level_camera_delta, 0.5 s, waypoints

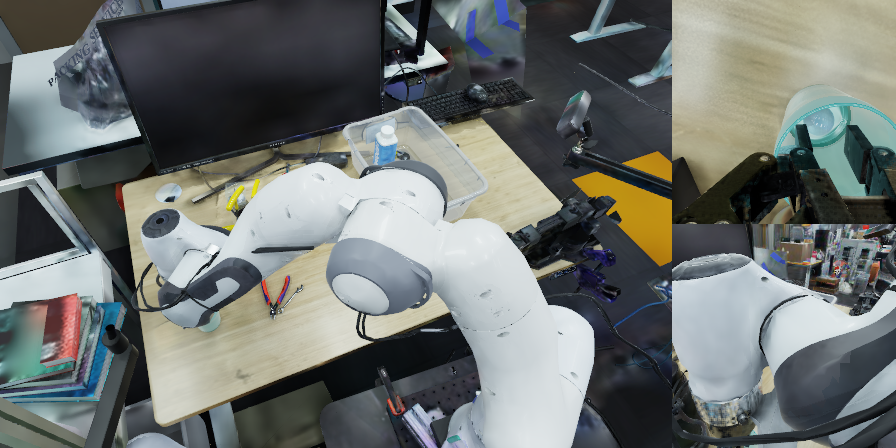R -309 945 467, 0 100 0, -80 0 -61, 29. Camera 1004, 0 79 61, 100 0 0

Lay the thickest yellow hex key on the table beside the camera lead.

R505413517516470502500
